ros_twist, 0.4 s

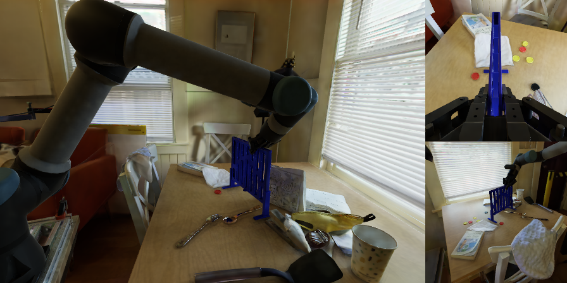R 719 100 236, 0 71 -71, 100 0 0, 15. Camera 277 -524 443, 38 89 -23, 92 -39 2

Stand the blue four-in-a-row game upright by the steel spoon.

twist: {linear: {x: 0.000, y: 0.000, z: 0.000}, angular: {x: 0.00, y: 0.00, z: 0.00}}
gripper: {position: 0.000}
